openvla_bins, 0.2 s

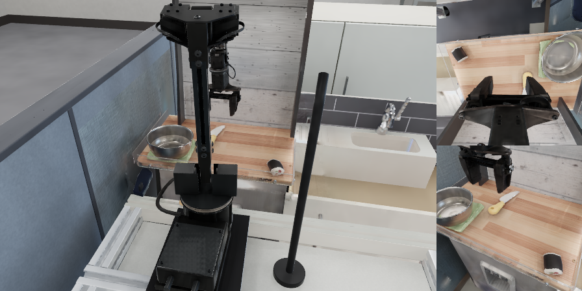R 4 -87 800, 5 85 52, -96 -11 27, 56. Camera 505, 0 -84 -54

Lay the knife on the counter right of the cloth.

126 131 140 114 130 139 255
